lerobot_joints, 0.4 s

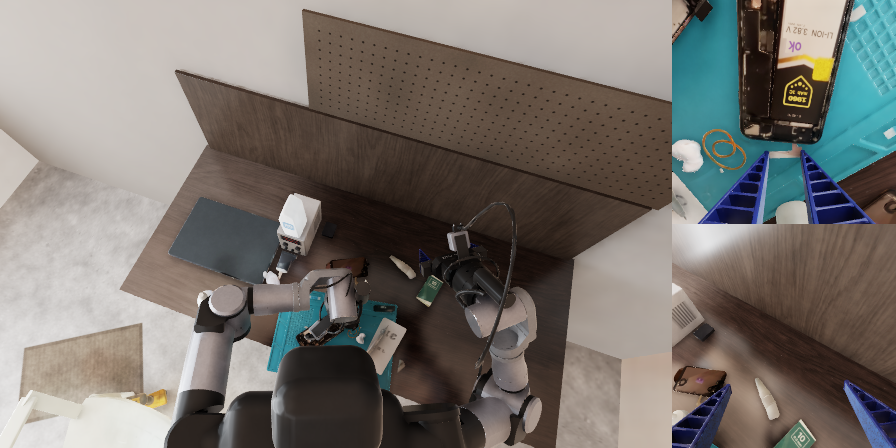R joints -17 -47 -28 -132 -59 90 -82, 441 -327 257, 79 19 -58, 25 -97 2, 103. L joints -82 18 -74 -85 71 83 -125, 315 -70 15, -1 0 -100, 77 63 0, 31. Camera 67 -30 1216, 42 -2 -91, -3 -100 1
{"right_j1.pos": -17.2, "right_j2.pos": -47.2, "right_j3.pos": -28.2, "right_j4.pos": -131.6, "right_j5.pos": -58.7, "right_j6.pos": 90.4, "right_j7.pos": -82.1, "right_grip.pos": 100, "left_j1.pos": -81.7, "left_j2.pos": 18.3, "left_j3.pos": -73.5, "left_j4.pos": -85.4, "left_j5.pos": 71.5, "left_j6.pos": 82.9, "left_j7.pos": -125.3, "left_grip.pos": 30}

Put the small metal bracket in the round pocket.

{"right_j1.pos": -17.2, "right_j2.pos": -47.2, "right_j3.pos": -28.2, "right_j4.pos": -131.6, "right_j5.pos": -58.7, "right_j6.pos": 90.4, "right_j7.pos": -82.1, "right_grip.pos": 100, "left_j1.pos": -83.8, "left_j2.pos": 29.1, "left_j3.pos": -70.3, "left_j4.pos": -92.2, "left_j5.pos": 77.6, "left_j6.pos": 85.1, "left_j7.pos": -106.5, "left_grip.pos": 24}
